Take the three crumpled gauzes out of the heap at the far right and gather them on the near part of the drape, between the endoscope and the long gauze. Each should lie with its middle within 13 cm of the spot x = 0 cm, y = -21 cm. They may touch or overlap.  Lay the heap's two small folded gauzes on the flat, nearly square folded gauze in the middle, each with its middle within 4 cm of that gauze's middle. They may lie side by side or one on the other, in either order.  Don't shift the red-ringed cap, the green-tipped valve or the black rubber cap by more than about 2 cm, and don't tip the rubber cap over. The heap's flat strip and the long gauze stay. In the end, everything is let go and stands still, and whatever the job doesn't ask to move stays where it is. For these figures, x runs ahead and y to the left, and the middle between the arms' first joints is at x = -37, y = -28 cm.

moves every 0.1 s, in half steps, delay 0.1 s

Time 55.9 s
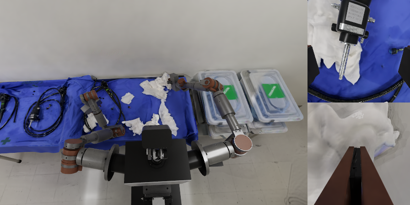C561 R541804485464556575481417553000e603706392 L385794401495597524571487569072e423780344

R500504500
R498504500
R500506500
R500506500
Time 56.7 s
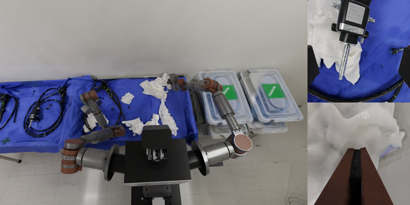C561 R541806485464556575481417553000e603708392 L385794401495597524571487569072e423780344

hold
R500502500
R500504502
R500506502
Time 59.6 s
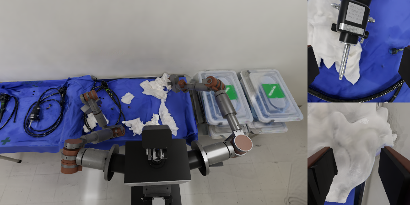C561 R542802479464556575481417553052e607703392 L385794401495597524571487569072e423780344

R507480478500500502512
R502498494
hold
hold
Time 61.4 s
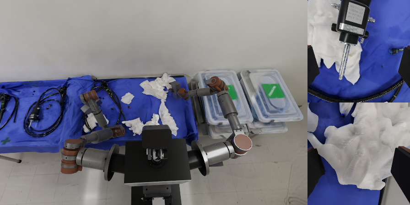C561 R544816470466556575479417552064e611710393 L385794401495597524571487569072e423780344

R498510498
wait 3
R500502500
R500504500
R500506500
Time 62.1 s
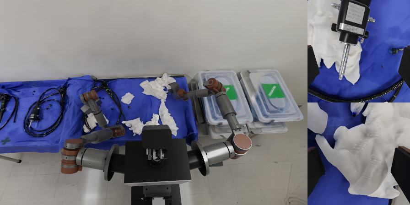C561 R544817470466556575479417552064e610713392 L385794401495597524571487569072e423780344

R500506500
R500506500
R500504500
hold
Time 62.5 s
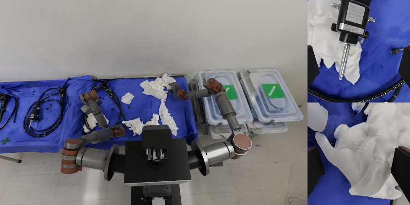C561 R544818470466556575478417552064e610714392 L385794401495597524571487569072e423780344

R500504500
R500506500
R500506500
R500500500
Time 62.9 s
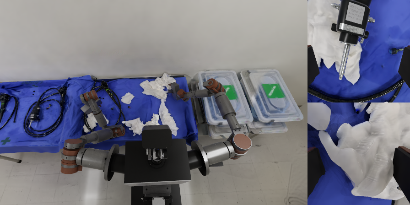C561 R544818470466556576478417552064e610714392 L385794401495597524571487569072e423780344

R500500500
R504498500
hold
hold
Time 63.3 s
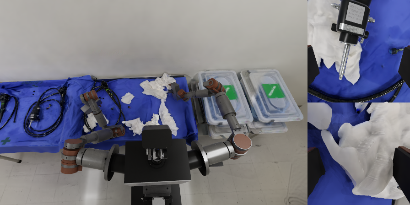C561 R545818470466556575478417552064e610714392 L385794401495597524571487569072e423780344

hold
R500500502
R500498504
R498498506
R498500506
hold
R500500502
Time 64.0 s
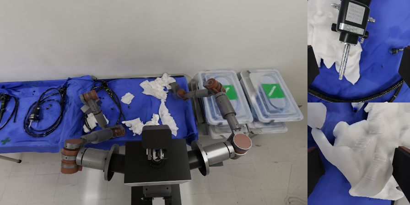C561 R545818471466556576479417552064e610714392 L385794401495597524571487569072e423780344

R500500504
R498500506
R498500506
hold
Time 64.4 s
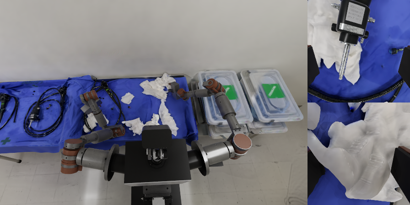C561 R544818472466556576479417552064e609714392 L385794401495597524571487569072e423780344

R500500502
R500500504
R500500504
R500498504
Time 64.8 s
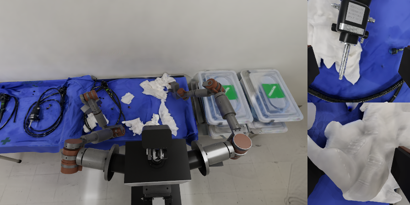C561 R544818473466556576479417552064e609715392 L385794401495597524571487569072e423780344

R498500504
R498500504
R500500504
R498500504
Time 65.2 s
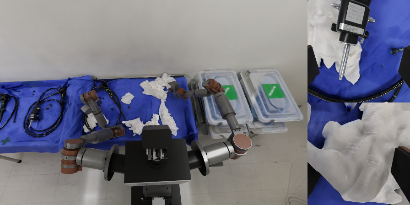C561 R544817474466556576479417552064e608715392 L385794401495597524571487569072e423780344

R498500504
hold
R500500504
R500500506
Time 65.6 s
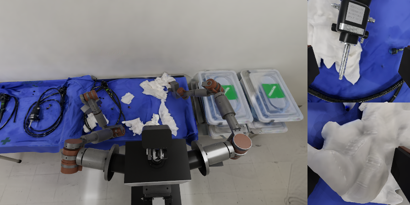C561 R543817474466556576479417552064e608715392 L385794401495597524571487569072e423780344

R500500504
R500500504
hold
hold
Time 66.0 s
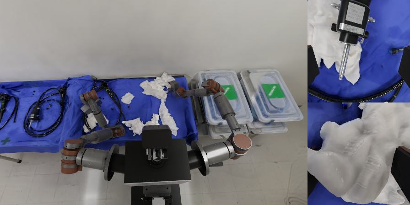C561 R543817475466556576479417552064e607715392 L385794401495597524571487569072e423780344

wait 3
R498498502
R498496502
hold
R500498502
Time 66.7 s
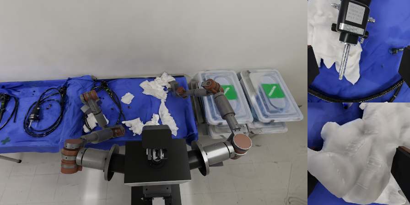C561 R543818475466556575479417552064e607715392 L385794401495597524571487569072e423780344

R500496502
R498496502
R498496502
R500496502
R500494502
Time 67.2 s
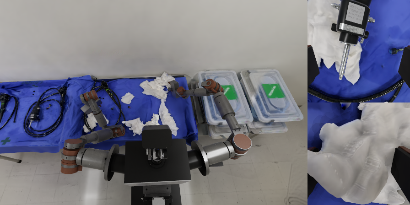C561 R543817475466556575479417552064e607714392 L385794401495597524571487569072e423780344

R500494502
R500496504
R498496502
R498496502
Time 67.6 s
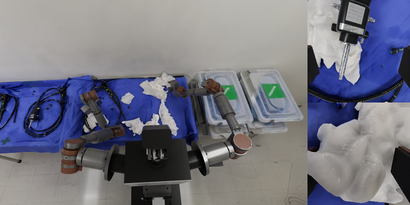C561 R543816476466556575479417552064e607713392 L385794401495597524571487569072e423780344

R500494502
R500494502
R500494502
R500496502
